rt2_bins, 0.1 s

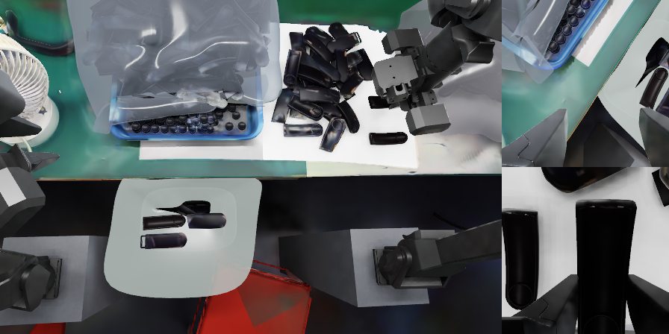R 307 -317 73, -2 0 -100, 99 14 -2, 21. L 165 219 227, 25 -37 -90, -82 -57 1, 37. Camera 49 15 594, 23 -11 -97, -3 -99 10

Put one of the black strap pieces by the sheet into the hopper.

0 128 127 128 128 128 128 233 128 128 128 128 128 128 143
